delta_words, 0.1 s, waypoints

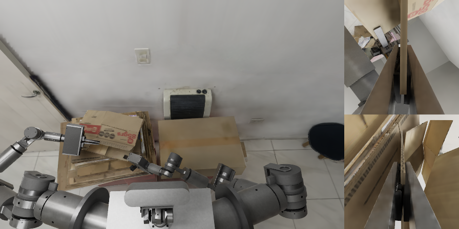R -266 1192 392, -82 39 42, -39 -92 11, 2. L -416 1099 447, 95 30 -3, 21 -59 78, 2. Camera 1431, 0 87 50, 100 0 0

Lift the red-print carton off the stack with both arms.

R right 32 up 42 near 2 tipnear 6 cw 3 tipright 4 close 2 L right 36 up 37 away 13 cw 4 tipright 1 close 2
